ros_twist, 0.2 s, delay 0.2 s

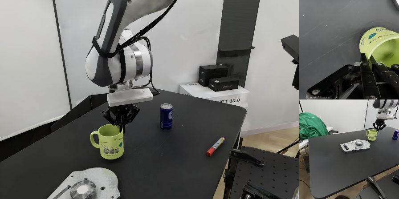R 550 -209 103, 1 1 -100, 66 75 1, 6. Camera 155 371 540, 40 -82 -42, -90 -44 0

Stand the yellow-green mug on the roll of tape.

twist: {linear: {x: 0.001, y: -0.001, z: 0.004}, angular: {x: 0.00, y: 0.00, z: 0.00}}
gripper: {position: 0.000}
